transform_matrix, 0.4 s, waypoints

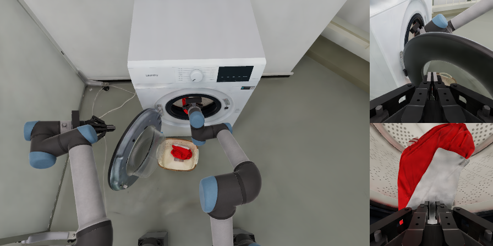R 830 -8 423, 74 4 -67, 6 -100 1, 8. L 567 390 673, 22 -84 -50, -97 -25 0, 1. Camera 224 58 1468, 41 -1 -91, -4 -100 0
right matrix: 0.671 0.059 0.739 0.830 0.044 -0.998 0.039 -0.008 0.740 0.006 -0.673 0.423; gripper: 0.008
left matrix: 0.126 -0.968 0.216 0.567 -0.484 -0.250 -0.839 0.390 0.866 0.002 -0.500 0.673; gripper: 0.001

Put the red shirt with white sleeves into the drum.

right matrix: 0.686 -0.053 0.726 0.918 -0.033 -0.999 -0.042 0.005 0.727 0.005 -0.686 0.376; gripper: 0.000
left gripper: 0.000
